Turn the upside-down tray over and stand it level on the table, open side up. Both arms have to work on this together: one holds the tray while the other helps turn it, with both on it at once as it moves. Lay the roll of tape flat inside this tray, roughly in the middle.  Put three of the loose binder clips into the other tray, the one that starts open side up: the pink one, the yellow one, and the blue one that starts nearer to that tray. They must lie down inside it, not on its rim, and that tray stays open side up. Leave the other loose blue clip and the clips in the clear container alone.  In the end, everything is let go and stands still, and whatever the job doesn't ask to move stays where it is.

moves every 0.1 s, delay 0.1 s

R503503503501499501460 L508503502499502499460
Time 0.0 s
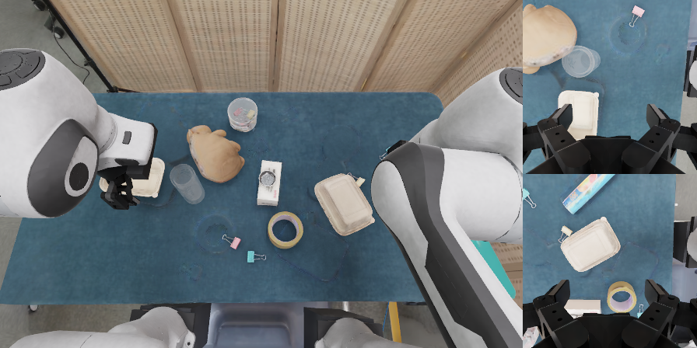C568 R565638297497600500492500400085e559553178 L437639302500600500498500400085e434553184

R507506506502497502460 L515507504498504497460
R511510509504496503460 L529513508497507495460
R515515511504494505460 L540519512496509493460
R516519512504494505460 L546523515494510491460
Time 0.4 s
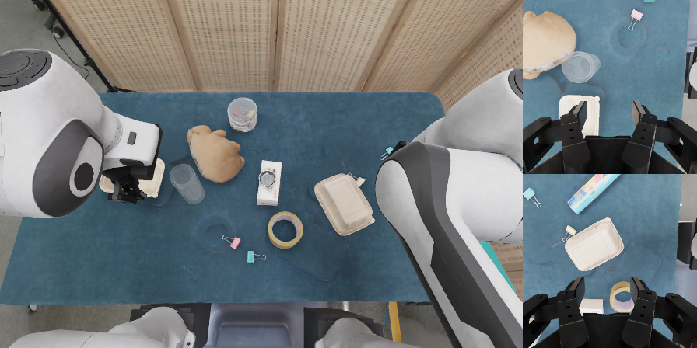C568 R566638298496600503493502400053e559553178 L439639302501600500495500400053e433553184

R517523513504493506460 L548525517493510491460
R516525514504493506472 L548525519493511491472
R516526515504492506487 L548525520493511491487
R511522512503494506500 L538520516494509493500
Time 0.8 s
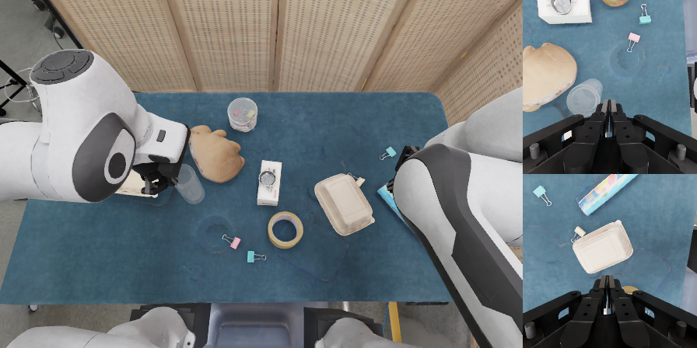C568 R572642302491599509499509400002e561552181 L453646305509599495484496401002e431549194

R509523511504493506500 L538520516494509493500
R508525511505493507500 L540519516495509492500
R508527511506491508500 L545521517495510491500
R506525509504493507499 L538518514495508493499
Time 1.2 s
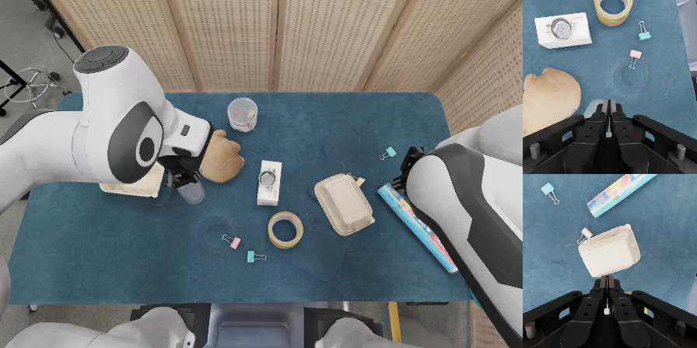C568 R576646304487598512504513401001e563550184 L462650308514598489476493403001e432546205

R505527506504493506499 L539520515495508493499
R503529504505493506499 L541521516494509492499
R503532503506492507499 L546522517494510491499
R502529501505493506499 L538520515495509493499
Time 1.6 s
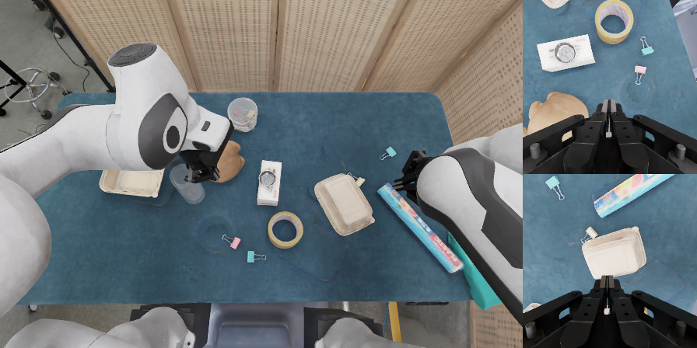C568 R580653306480596517511520402001e566549187 L475655312521596483466491406001e434545216

R502530500504493506499 L540521516495509493499
R502531499505492506499 L542522516495509493499
R502534499506492507499 L546523517495510491499
R502530499505493506499 L539520515496508493499
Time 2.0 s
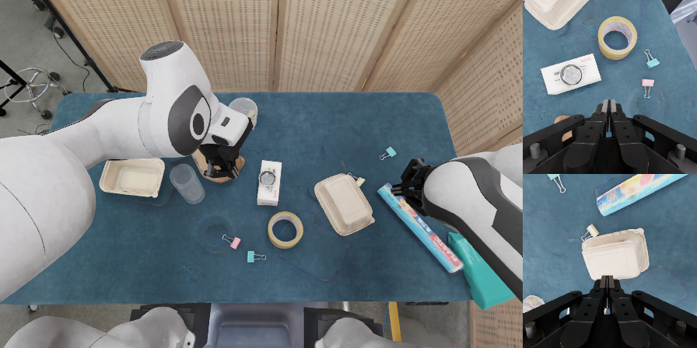C568 R582660305473594521516526405001e570549190 L485660315525594477457490410001e438545228

R503532498504493505499 L541522515495508493499
R503533498505493505499 L542522516495509492499
R503535497505492505499 L547523516494510491499
R503531497504494504499 L539520514495508492499
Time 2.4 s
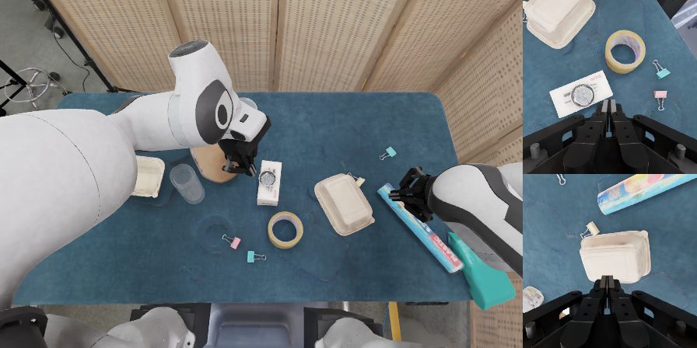C568 R583667304465591525521533408001e574549193 L496665319529592472449490414001e443547238

R501531494504494504499 L541521513494508493499
R499530492504493504499 L542521513494509492499
R498532490505492505499 L546521513493510491499
R498528491504494504499 L540518511494509492499
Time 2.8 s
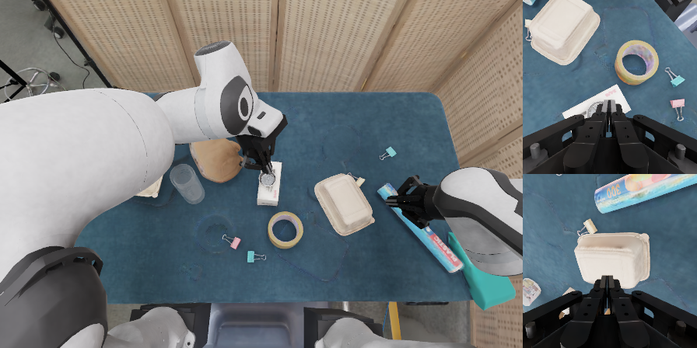C568 R584673303460587527524538411001e578548197 L505670322531589467443490418001e447551248

R497527488504494503499 L541519512493509492499
R495526486504493503499 L543520513493509491499
R493527483505492504499 L547521514493510490499
R494524485504494503499e505499519 L540518513494508492499
